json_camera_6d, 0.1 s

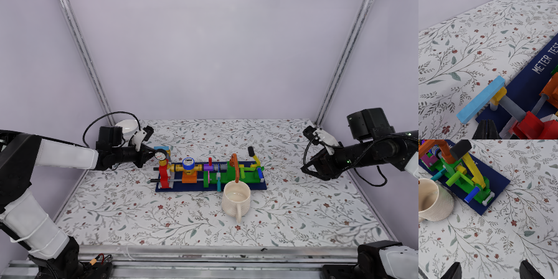R 307 77 609, -44 27 86, 75 -41 52, 54. L -219 51 795, 63 -2 78, 70 45 -55, 0. Camera 660, -2 -77 -64
{"right": {"position": [0.307, 0.077, 0.609], "rotation": [-0.494, -0.869, 0.019, 0.749, -0.415, 0.516], "gripper": 0.054}, "left": {"position": [-0.219, 0.051, 0.795], "rotation": [0.344, -0.891, -0.296, 0.699, 0.453, -0.553], "gripper": 0.000}}

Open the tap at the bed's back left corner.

{"right": {"position": [0.310, 0.075, 0.609], "rotation": [-0.489, -0.872, 0.012, 0.760, -0.419, 0.497], "gripper": 0.054}, "left": {"position": [-0.219, 0.051, 0.795], "rotation": [0.344, -0.891, -0.295, 0.699, 0.453, -0.554], "gripper": 0.000}}
